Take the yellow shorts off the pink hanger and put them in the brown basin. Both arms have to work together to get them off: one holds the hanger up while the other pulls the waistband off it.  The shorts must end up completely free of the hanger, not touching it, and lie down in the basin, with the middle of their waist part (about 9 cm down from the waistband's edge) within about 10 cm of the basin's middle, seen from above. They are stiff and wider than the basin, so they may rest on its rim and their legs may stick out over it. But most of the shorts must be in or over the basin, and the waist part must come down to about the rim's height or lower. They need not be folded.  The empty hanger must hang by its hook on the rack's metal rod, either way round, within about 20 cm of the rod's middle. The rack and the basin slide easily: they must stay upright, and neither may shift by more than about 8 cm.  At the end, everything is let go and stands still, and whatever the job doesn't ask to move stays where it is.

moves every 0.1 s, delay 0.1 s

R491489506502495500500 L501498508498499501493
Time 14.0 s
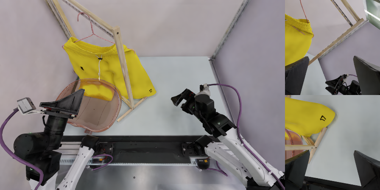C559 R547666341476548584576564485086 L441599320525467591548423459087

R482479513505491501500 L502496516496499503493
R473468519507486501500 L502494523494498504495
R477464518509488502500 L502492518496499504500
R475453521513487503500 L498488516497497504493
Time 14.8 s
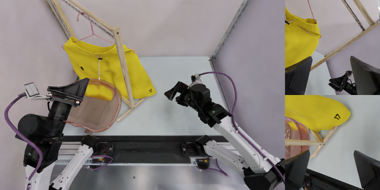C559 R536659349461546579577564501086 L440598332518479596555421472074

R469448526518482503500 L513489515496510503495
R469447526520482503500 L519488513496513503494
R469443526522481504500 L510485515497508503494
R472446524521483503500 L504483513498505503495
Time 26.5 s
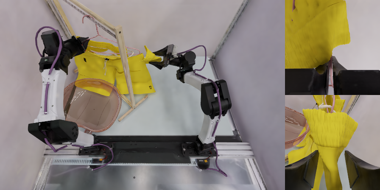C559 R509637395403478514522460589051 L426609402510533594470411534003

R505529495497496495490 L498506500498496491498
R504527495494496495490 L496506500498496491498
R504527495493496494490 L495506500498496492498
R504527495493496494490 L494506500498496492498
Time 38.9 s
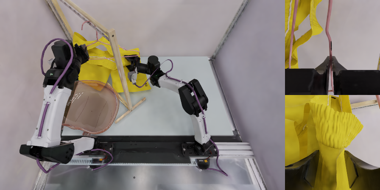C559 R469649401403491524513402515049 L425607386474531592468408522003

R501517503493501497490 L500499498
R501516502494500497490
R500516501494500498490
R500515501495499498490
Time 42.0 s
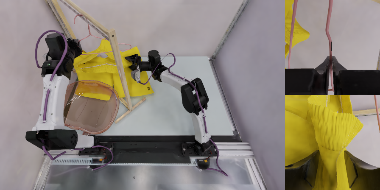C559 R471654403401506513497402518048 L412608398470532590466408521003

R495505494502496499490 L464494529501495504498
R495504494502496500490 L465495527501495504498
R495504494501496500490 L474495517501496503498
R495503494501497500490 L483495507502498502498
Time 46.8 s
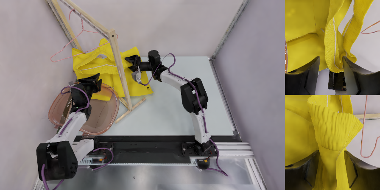C559 R471654402401506509495401514048 L429658382502517599501401517043

R497502498 L505517496497501499500
R497502498 L504515496497500499500
R497502498 L503508498
R497502498 L501502499
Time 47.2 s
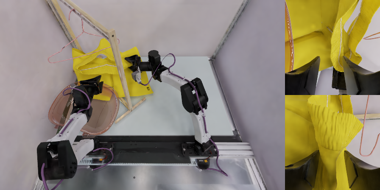C559 R471654402401506509495401514048 L430662381503520598501402520043

R497502498
R497502498
R497502498
R497502498
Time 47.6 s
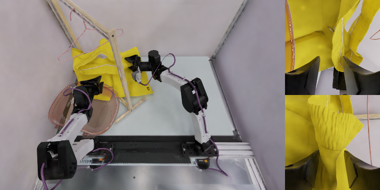C559 R471654402401506509495401514048 L430662381502520598500402520043

R497502498
R497502498
R497502498
R497502498
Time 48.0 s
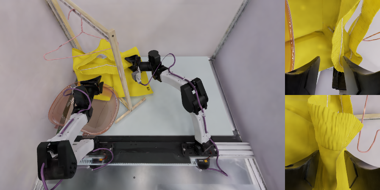C559 R471654402401506509495401514048 L430662381502520598500402520043

R497502498
R497502498
R497502498
R497502498
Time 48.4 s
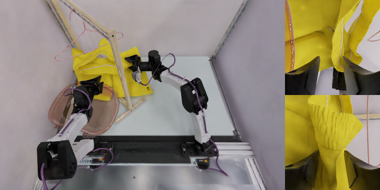C559 R471654402401506509495401514048 L430662381502520598500402520043

R497502498
R497502498
R497502498
R497502498
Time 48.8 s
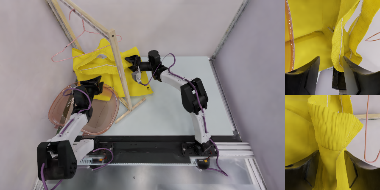C559 R471654402401506509495401514048 L430662381502519598500402520043

R497502498
R497502498
R497502498
R497502498
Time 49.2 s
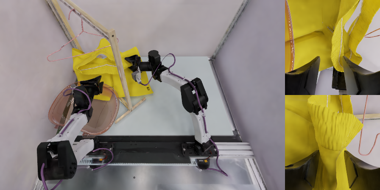C559 R471654402401506509495401514048 L430662381502519598500402519043

R497502498
R497502498
R497502498
R497502498
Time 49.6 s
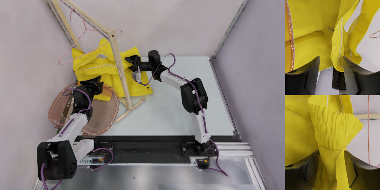C559 R471654402401506509495401514048 L430662381502519598500402519043

R497502498
R497502498
R497502498
R497502498
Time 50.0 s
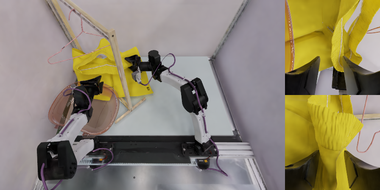C559 R471654402401506509495401514048 L430662381502519598500402519043

R497502498
R497502498
R497502498
R497502498
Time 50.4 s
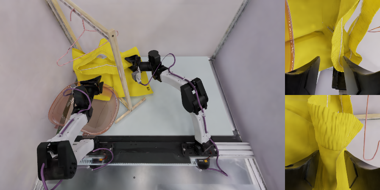C559 R471654402401506509495401514048 L430662381502519598500402519043

R497502498
R497502498
R497502498
R497502498
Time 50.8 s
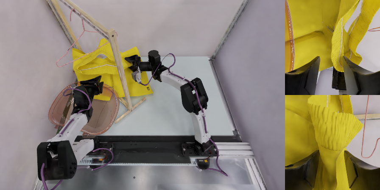C559 R471654402401506509495401514048 L430662381502519598500402519043

R497502498
R497502498
R497502498
R497502498
R497502498
R497502498
R497502498
R497502498
R497502498
R497502498
R497502498
R497502498
R497502498
R497502498
R497502498
R497502498
R497502498
R497502498
R497502498
R497502498
R497502498
R497502498
R497502498
R497502498
R497502498
R497502498
R497502498
R497502498
R497502498
R497502498
R497502498
R497502498
R497502498
R497502498
R497502498
R497502498
R497502499
R497502498
R497502498
R497502498
R497502498
R497502498
R497502498
R497502498
R497502498 L500499515503500500500
R497502498 L501499530506500500500
R497502498 L501498533507501500500
R497502498 L502489539510500500500
R497502498 L501472539514500501500
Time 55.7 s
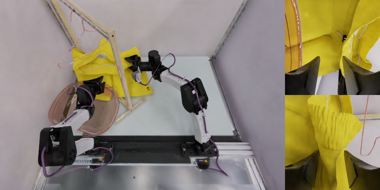C559 R471654402401506509495401514048 L430670386503524597500403524044

R497502498 L501461537517500501500
R497502498 L500467534514499500500
R497502497 L499474530511499500500
R497502497 L499476529509499500500
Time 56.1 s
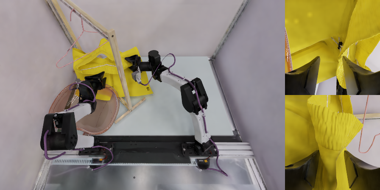C559 R471655402401506510495401514048 L431667395503517598500401517044

R497502497 L499479523508499500500
R497502497 L499482519507499500500
R497501497 L499483517506499500500
R497502497 L499484518505499499500
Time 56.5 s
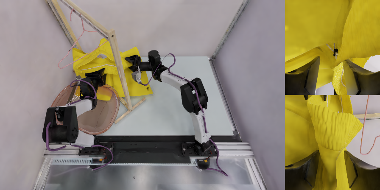C559 R471655402401506510495401514048 L431666400503514599501401514044

R497502497 L499484518505499499500
R497502497 L499486518505500499500
R497502497 L500487518504500499500
R497501497 L500487516504500499500
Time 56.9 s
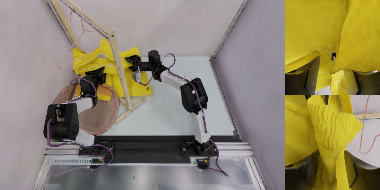C559 R471655402401506510495401514048 L431665403503513599501401513044

R497501497 L499488514504500499500
R496501496 L499488512504500499500
R496501495 L499488510503500499460
R496501495 L499488510503500499460
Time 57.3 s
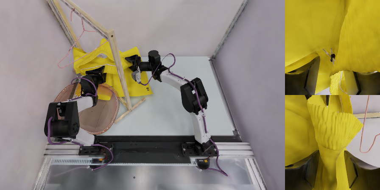C559 R471655403401506511495401515048 L431664404502512599501401511038

R496501495 L499492509502500499468
R496501494 L499501506499499498483
R495501493 L499500505499499498483
R494501492500497500490 L499500504499499498483
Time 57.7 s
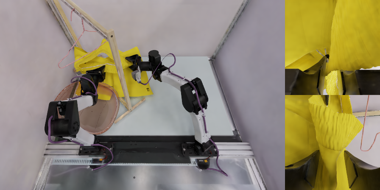C559 R472655403401506512496401516048 L431662406504508600502400508018

R494501492501496500490 L498500502
R494500491501496500490 L498500502
R493500490501496500490 L497500501
R493500490501496500490 L497500501
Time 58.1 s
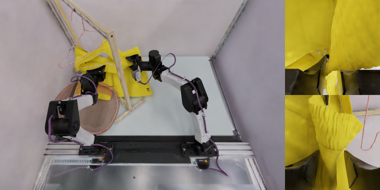C559 R472655404401506513496402517048 L432662406504509599502400509018

R493500490501496500490 L497499500
R493500490501496500490 L497500500
R493500490501496500490 L497500500
R493500490501496500490 L497500500
R493500490501496500490 L497500500
R493500490502496500490 L497500500
R493500490501496500490 L498500500
R493500490502496500490 L498500500
R493500490501496500490 L498499500
R493500490501496500528 L498499500
R493500490502496500528 L498500500
R493500490501496500526 L498500500
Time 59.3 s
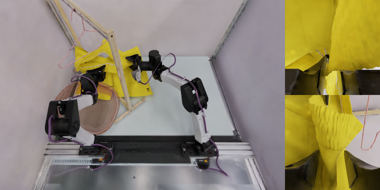C559 R472656403401507512495402518060 L431662407503509600500400509017

R494492494504498502500 L501504498499501502485
R495490494505498502500 L503504497499503502485
R494490494505498502500 L503504497499503502485
R495490494505498502500 L503503497499503502490
R510489493504498502504 L503503498499503502490
R525488492504498502500 L503503498499503502490
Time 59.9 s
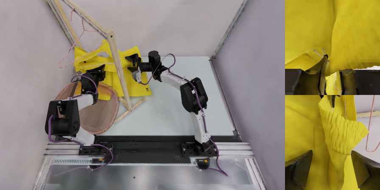C559 R472658403401508510494402520075 L431661407501509600499400509016

R529488492504498502500 L503503498499502502490
R539485495503499502505 L494497490502501502490
R546478500504501502500 L484489482505498501490
R545471504505503503500 L480483481507496499490
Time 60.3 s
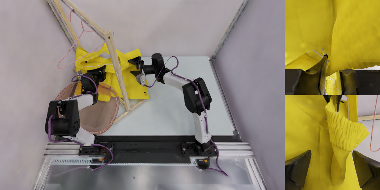C559 R477662397401509504492403523082 L432663406504511599502401511016

R551464508504506504500 L475477473508495499490
R557463513501509504500 L471476468508494499490
R553464515501511503500 L473478470507495499490
R555464517497513503500 L473482466505495498490
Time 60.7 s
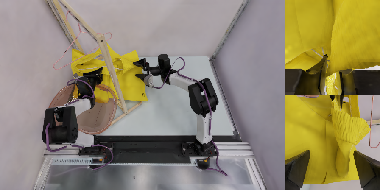C559 R486663392401510497490405529085 L426659399501507600502400507015

R553449515500512505500 L478493464501497498487
R541435514508511507500 L490506472497499498489
R530426515515510508500 L495510482496500498489
R519427517519509507500 L499515494495501498489
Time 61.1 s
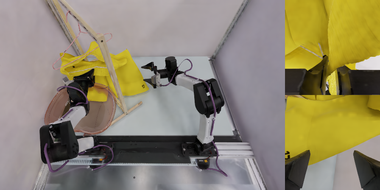C559 R498669391401513499488413549084 L419651390496499600502400500012

R522434516517509507500 L498517491494501498490
R534435514512510506500 L491515478494499498490
R533434515513510506500 L492515478494499498490
R530432517516510506500 L493516483494499498490
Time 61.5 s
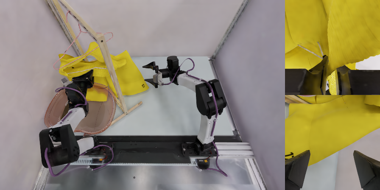C559 R500668390401512498489416553084 L418650386496499600502400499012

R522434519519510506500 L497519494493500497490
R529436515515509506500 L493521485492500497490
R534437514512510506500 L490520479492499497490
R533437515514510505500 L491520480492499497490
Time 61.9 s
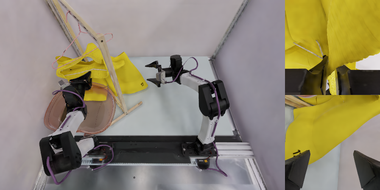C559 R504666389401511499490419558084 L416650382495499600502400500011

R527436516517510505500 L496519489493500498491
R531437513514509505500 L497514483493501499491
R542437510509510504500 L492512472492500499491
R540439511510510504500 L493512473492500499491
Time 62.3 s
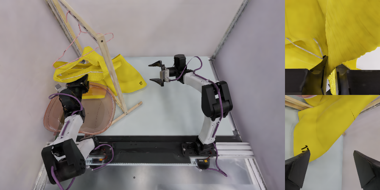C559 R509664389400510499492423563084 L412650377492502600500400502010

R539439512511510504500 L495512477492501500491
R526443512515509503500 L498510476490502500491
R519449512516508502500 L496506468488502500491
R515450514518508502500 L497504468488501500491
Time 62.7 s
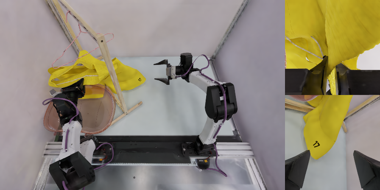C559 R516661388400508501494429570084 L408650369489506599497400506010

R515449515520508502500 L497501465486502501491
R515448516521509502500 L499497464485503502491
R515448516522509502500 L502492469489504503491
R514449516521509502500 L505494465488505503491
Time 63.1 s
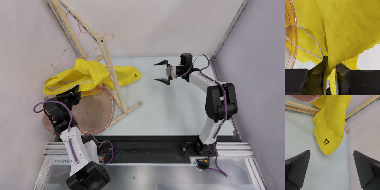C559 R516660387400508501495429571084 L404650358485520597491402519010

R510456515520507502500 L509496462486507503491
R505469513515505501500 L509495468489508504491
R501482511511503501500 L509497466489508504491
R499492508507502500500 L513503465487509504491
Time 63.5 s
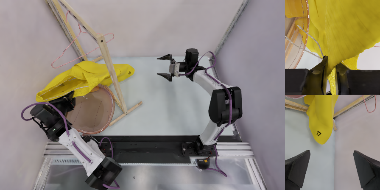C559 R519650390400506507499421561084 L402649347482532593488405530010

R499497505504501500500 L513509463487509503491
R499500502 L512514466488510504491
L514523473489511503491
L514526480491511504491
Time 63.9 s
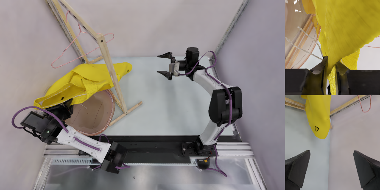C559 R520648391401506510501418557084 L401652336483544588486410542010

R499502500 L513522485494510505491
R499502499 L510513491497509505491
R499502499 L508511493498509504491
R499503499 L506511495499508503491
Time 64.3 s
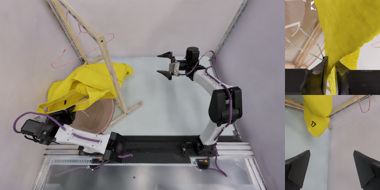C559 R520648391401506510501418557084 L403659331485552584487414550010

R499503499 L506510495500508503491
R500503499 L506509496500507503491
R500503500 L506509497501507502491
R500503500 L505509498501507502491
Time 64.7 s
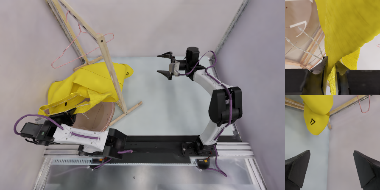C559 R520648391401506510501417556084 L403662329485555582489416553010

R499503499 L505510498501506501491
R499503499 L505508499502506501491
R500503500 L504505500502506501491
R500503500 L504503501503505501491
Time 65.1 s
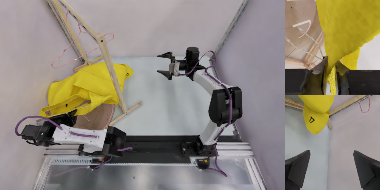C559 R520648391401506510500417556084 L404664327486556581489417555010

R500502500 L504501502503505501491
L504500503503505501491
L504500503504505501491
L504500503504505501491
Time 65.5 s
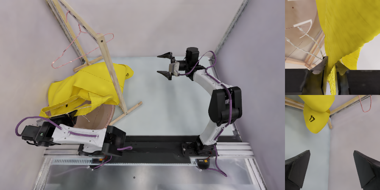C559 R520649391401506510500418557084 L404665327487557581490418556010

L504500503503505501491
L503498503503504500491
L503497503503503500491
L503497502503502500491
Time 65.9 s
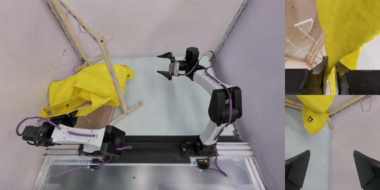C559 R520649391401506509500418557084 L404666327488556582492417556010

L503497502
L502498501
hold
hold
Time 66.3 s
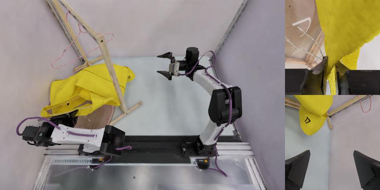C559 R520649391401506509500418557084 L405665328490554583493416554010

hold
hold
hold
L498510499497499499508
L497521498494499499500
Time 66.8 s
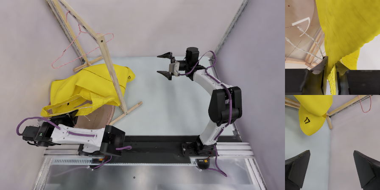C559 R520649391401506509500418557084 L405665328490554584493416554010

L495530498491499499514
L492534497489499500500
L489526496489498502500
L486524495488498504496
